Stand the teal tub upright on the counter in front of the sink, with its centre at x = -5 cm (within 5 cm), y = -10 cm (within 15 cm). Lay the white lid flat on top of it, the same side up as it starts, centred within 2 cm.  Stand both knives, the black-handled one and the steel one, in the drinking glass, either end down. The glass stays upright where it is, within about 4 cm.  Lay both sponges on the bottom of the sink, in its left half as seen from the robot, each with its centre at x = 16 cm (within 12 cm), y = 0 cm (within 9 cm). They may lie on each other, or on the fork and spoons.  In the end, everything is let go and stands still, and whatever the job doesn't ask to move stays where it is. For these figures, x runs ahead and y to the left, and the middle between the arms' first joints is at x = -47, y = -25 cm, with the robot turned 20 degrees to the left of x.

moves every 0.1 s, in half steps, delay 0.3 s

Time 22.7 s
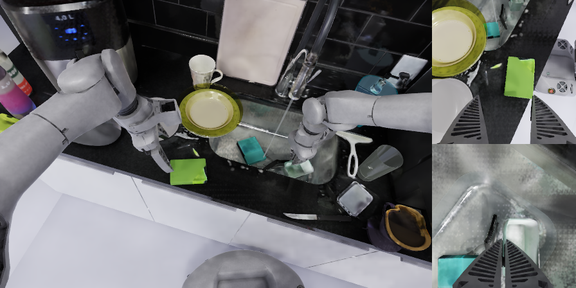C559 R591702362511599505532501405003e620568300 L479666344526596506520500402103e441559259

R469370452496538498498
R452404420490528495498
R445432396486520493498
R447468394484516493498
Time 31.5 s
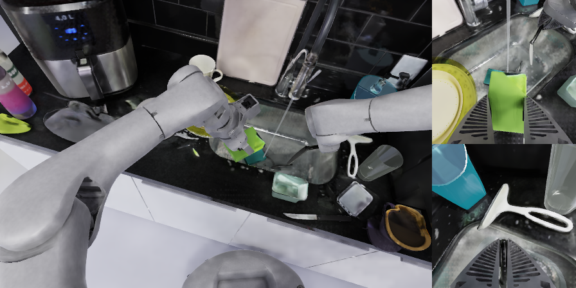C559 R618677368550580532517527405012e613554299 L541670359539588527559499419069e458573277

R545354485516482475490 L551616544500460504490e601574519
R547358483516480477490e492388441 L538624535502454496490
R551358484518478479490e493386429 L530620532505450490490
R559360482518476479490 L519608517501466492490
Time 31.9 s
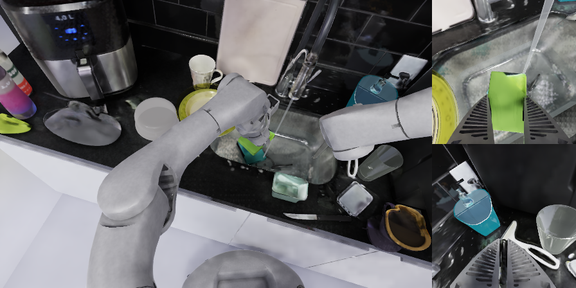C559 R627650364560565547534533412012e612536293 L553687374526590536577504436069e479586287

R570368477518478479490 L518586507498484494490
R586390470517486481490e523428433 L509552511502494496490
R593412467515488483490e514440439 L505534508
R570448475509490485490 L501522508
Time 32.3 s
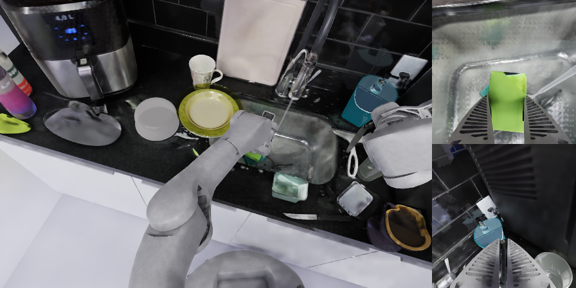C559 R638624361559550563553535423012e613516281 L558709379518588543591501460069e492599286

R554478478501492486490 L501514508
R531504488499496488490e470502502 L501504508500500500526
R512518495501498490490e451516516 L502498506500500500526
R500514502500496494490 L499492508502500500519
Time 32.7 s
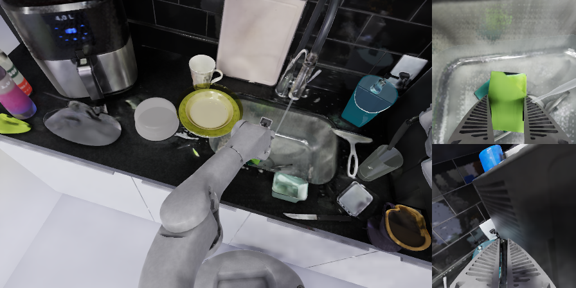C559 R654610355558537572564534431012e616508273 L559717380519588544592500461069e497601286

R502506502 L498494506
R502502500 L496496506
L496498506
L498498506
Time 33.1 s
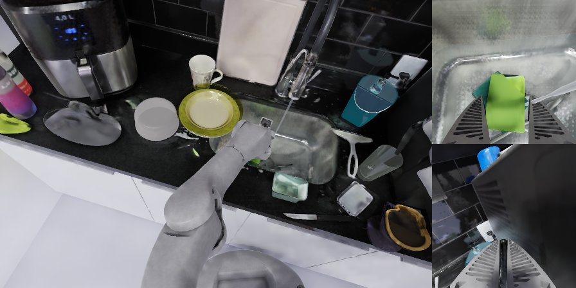C559 R657611354559534573567531432012e611509275 L560717380519588543592499461093e498600286

L498498504
hold
hold
hold
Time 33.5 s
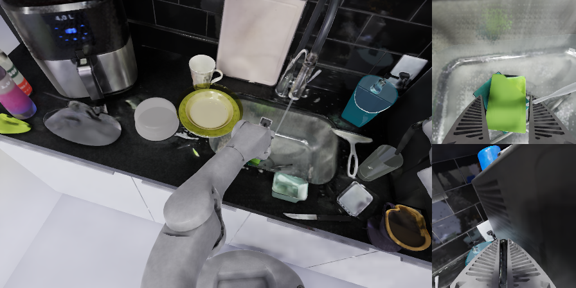C559 R657612354558534574567531433012e611510275 L559717381519588544592499461093e498600286

hold
R498518496 L498478496
R495536492502504500490 L497458492500498498500
R489556487502504498490 L490434469495488484500
R481570489504504498490 L483416455492478471500
R479578486504504498490 L464410439488474465500
R481578487504504498490 L457410425485474459500
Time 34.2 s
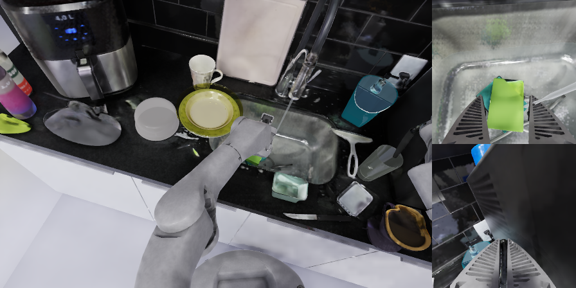C559 R658616352561533572565532431012e608514279 L560709381521587545593496464093e491602284

R483570487e491580543 L437412421489478451500e384560387
R483564491e511570539 L423416422494482447500e383550367
R491554487 L410436415495488452500
R493540489 L402440419497488456500
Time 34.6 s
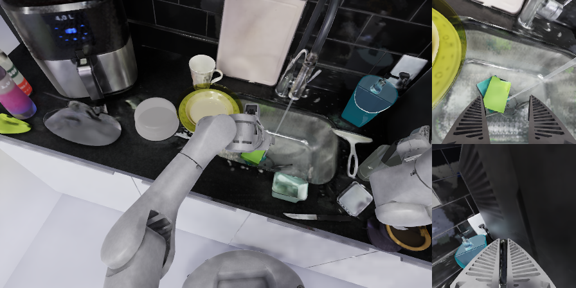C559 R655629349564529571562534430012e599529288 L554685371538580545592466483093e468610271

R496520496500498500521 L395442422499490464500
R498506500500498500521e512510507 L397444420500494468500
R498500500500500500517e516504505 L407440421504498470500
L420442416504502474500
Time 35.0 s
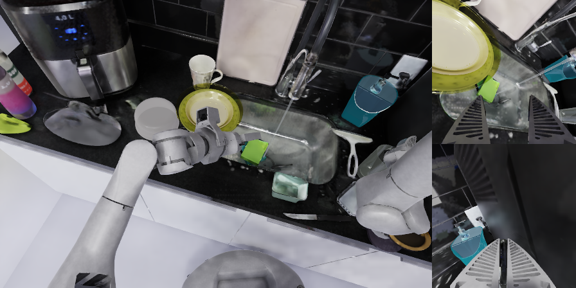C559 R653638347564530571563534430013e599538293 L537665359560562551575435491093e447613244

R496502500 L447458426499504480500
R496502500 L464472441497502486500
R496502500 L482490467496502494500
L499508482
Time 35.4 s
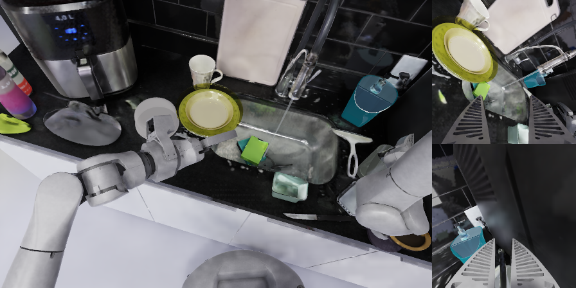C559 R653639347564529571562534430031e600539293 L518647347570545555560421489093e437607223

L505506492
L504502494
L504500494
L502500496
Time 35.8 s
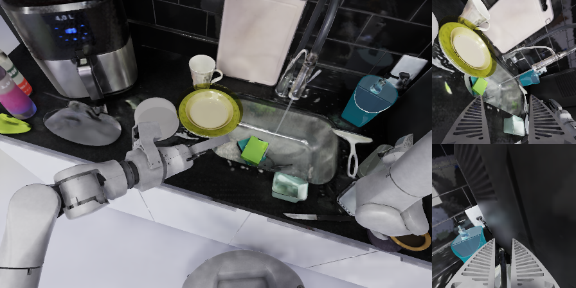C559 R653639347564530571563534430031e600539293 L514645342572543555557419489093e435604217

hold
hold
hold
hold
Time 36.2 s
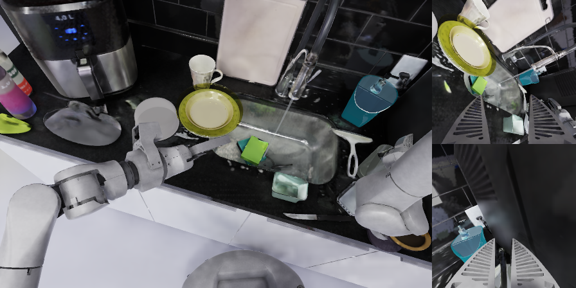C559 R653639347564530571563534430031e600539293 L514645341572543554557418489093e435604217

R481488481498500502500
R465478461
R455470455495504514500
R449474452490506525500
R453486451487514541500
R453502451486520553500e624414455
R448522442482526561500e640434452
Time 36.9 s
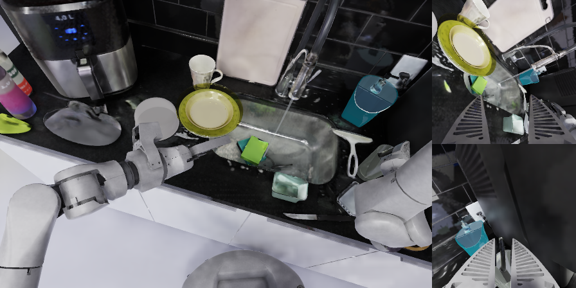C559 R645637338562538568559535427031e601532290 L514645341572543554556418489093e435604217

R432536437477526565500
R423552428473524562500
R420562420468524558500e633526465
R427562429466518552500e613534464
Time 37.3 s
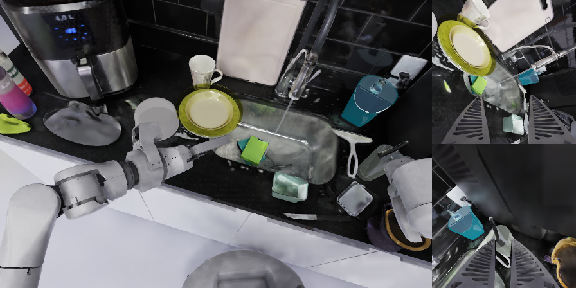C559 R633640326551568553534541415031e624519282 L514645341572543554556418489093e435604217

R432556441469510546500
R451554450469508540500
R461552459471506538500
R470544470474506532500e569546457
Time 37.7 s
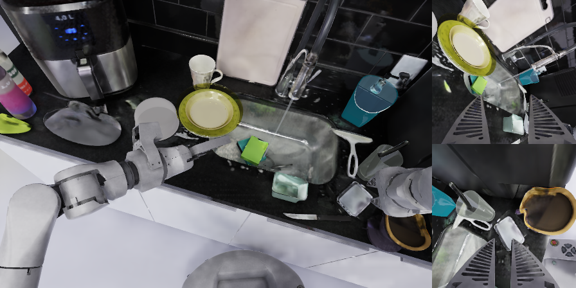C559 R618652312526592529509528404031e650524276 L514645341572543554556418489093e435604217

R475534480476506528500e549536463
R484528497482506523500
R490530501487506519500
R494518502493504510500
